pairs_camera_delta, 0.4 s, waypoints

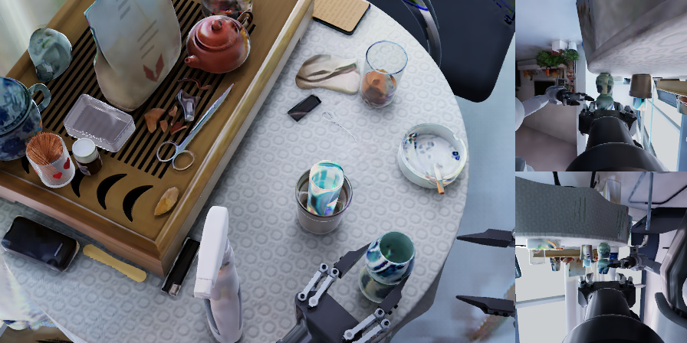R 234 109 777, -99 -12 8, -14 87 -47, 71. L 149 106 793, 70 -62 35, -71 -62 33, 54. Camera 841, 1 -47 -88

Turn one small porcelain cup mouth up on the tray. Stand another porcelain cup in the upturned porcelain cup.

R: position x=+0 y=+0 z=+0 rotation rx=-0.1 ry=-0.1 rz=+0.1 grip=+1 | L: position x=+1 y=+4 z=+6 rotation rx=+0.0 ry=+0.1 rz=+0.1 grip=-41
